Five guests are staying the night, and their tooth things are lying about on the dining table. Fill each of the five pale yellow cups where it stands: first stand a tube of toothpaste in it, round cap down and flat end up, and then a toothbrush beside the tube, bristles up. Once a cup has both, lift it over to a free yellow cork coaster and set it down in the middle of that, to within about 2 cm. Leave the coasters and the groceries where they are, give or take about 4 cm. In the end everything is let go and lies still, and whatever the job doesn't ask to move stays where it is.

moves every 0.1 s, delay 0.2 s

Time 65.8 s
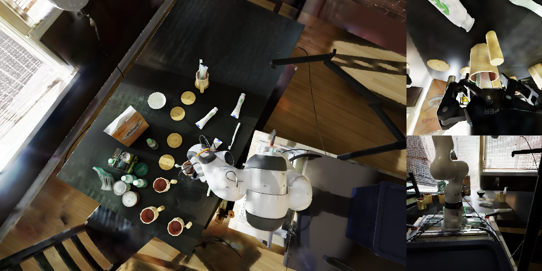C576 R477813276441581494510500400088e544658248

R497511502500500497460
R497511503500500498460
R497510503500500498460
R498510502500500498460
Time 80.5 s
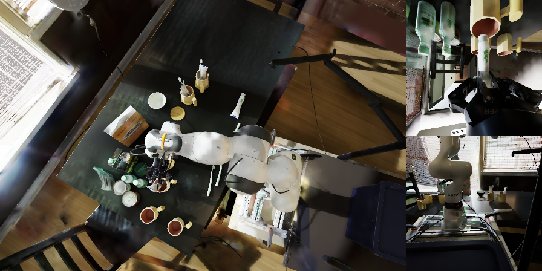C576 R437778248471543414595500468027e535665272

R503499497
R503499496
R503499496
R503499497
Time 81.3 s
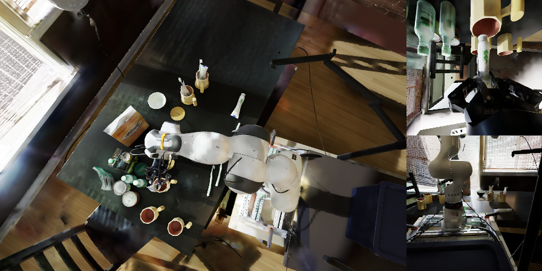C576 R437778248471542414595500468027e535666272

R502500501
hold
hold
hold
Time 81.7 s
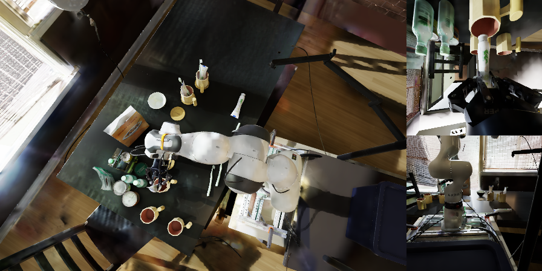C576 R438778248472542414595500469027e535666272

hold
hold
hold
hold
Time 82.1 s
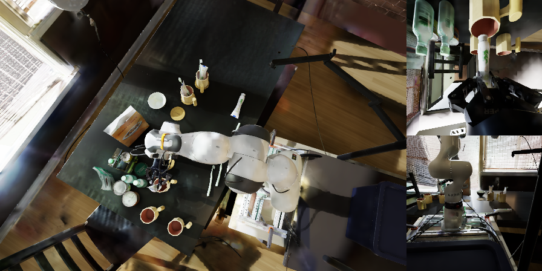C576 R438778248472542414595500469027e535666272

hold
R500505499
R501510499
R500524498500501498490
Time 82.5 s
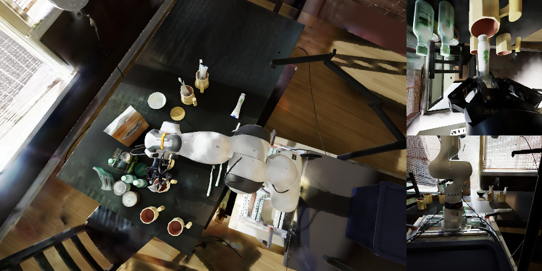C576 R438778248472542414595499469027e534666272

R499536497
R497548496
R495557495
R492556495
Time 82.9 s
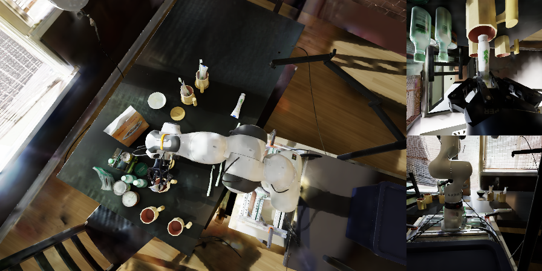C576 R440785248474543413595496469027e531669273

R490552495501502503490
R489539497501502503490
R489527498502502504490
R489515498502502504490
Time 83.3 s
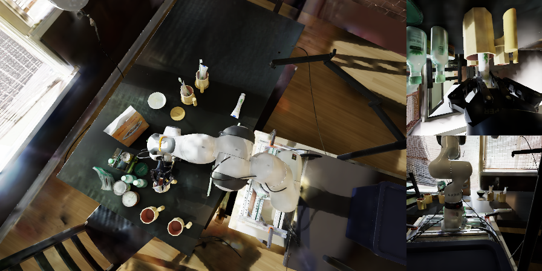C576 R440800247476542413595493470027e524677274

R489507498502503505490
R490503498502503505532
R492502499502503504532
R493503499502503504532
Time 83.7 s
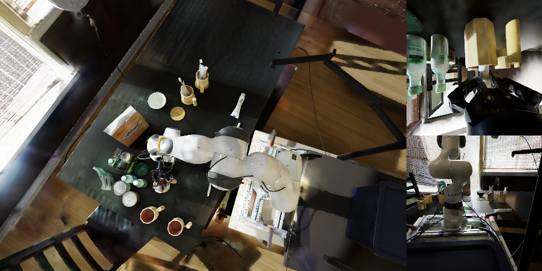C576 R439804247476542413595494471027e522680275

R493503499502503504522
R498501505502502503513
R504498513
R514494531501503499500
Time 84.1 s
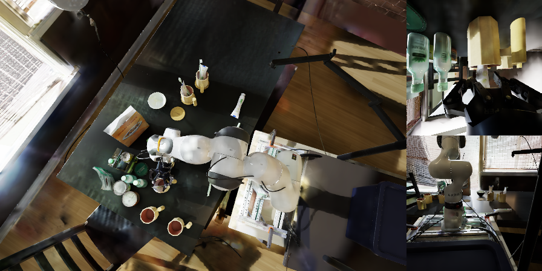C576 R438804247473542413595497469059e522680275

R523491547500504496500
R536493552499512485500e522479518
R548493549496520474500e528472513
R552494536493528465471
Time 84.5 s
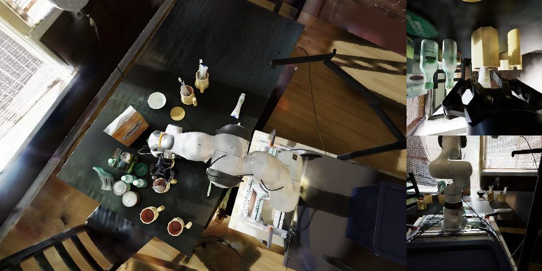C576 R439805258469544416593495463059e524679278

R553496525493532459471
R551496514492535457474
R548496507491537458484
R549496503490539459494
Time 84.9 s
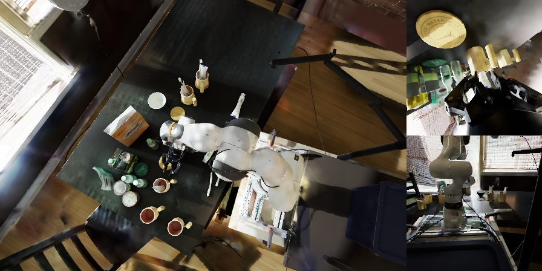C576 R451807270462551423570461440036e529674280

R550496501490540459500
R551496498489540459500
R551495496488541459500
R550495494488541460500
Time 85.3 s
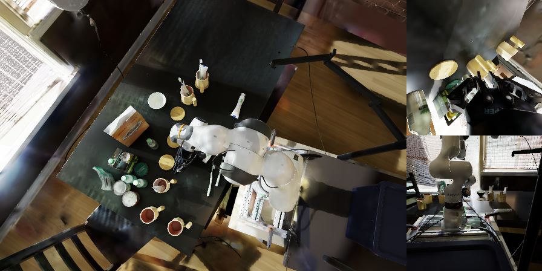C576 R463809272457560433522435427030e536666277

R550494493488541460500
R550494492488541460500
R549494491488541460500
R549494490489541460500
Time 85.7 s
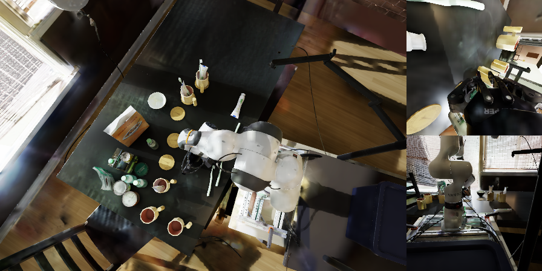C576 R476811271459571442466430438030e542660272

R549494490490540459500
R550494489492540459500
R550494488494540459500
R552496487496540460500
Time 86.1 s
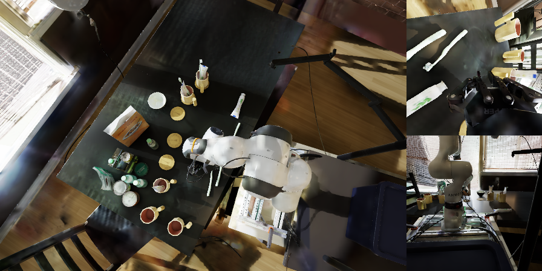C576 R488812269469580450420449468030e548656268

R554497486498541461500
R554502485500535467500
R554507485501529473500
R543510488501520482500
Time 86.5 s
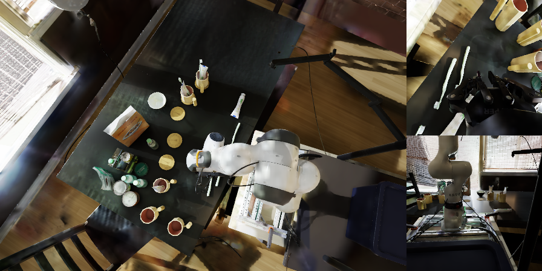C576 R501814266483589457401484505030e553653264

R533512491501512488500
R520508495501507493500
R512505497501505496500
R508503498501504497500
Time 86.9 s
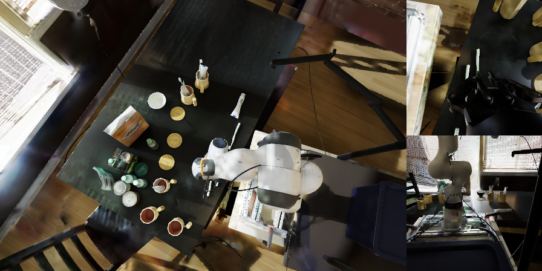C576 R510817263490591459402498519030e553652262

R507502498501503497500
R507502498500503497500
R507502498500503497500
R506501498500502498500
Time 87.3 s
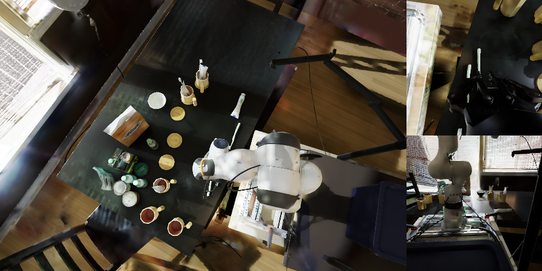C576 R511817263490591460402499521030e553653262

R504501499
R502500499
hold
hold
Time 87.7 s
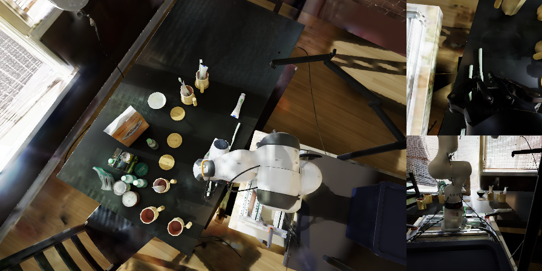C576 R512818263491591460403500522030e553653262

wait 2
R499504501
R500508501
R500521501
R499533501
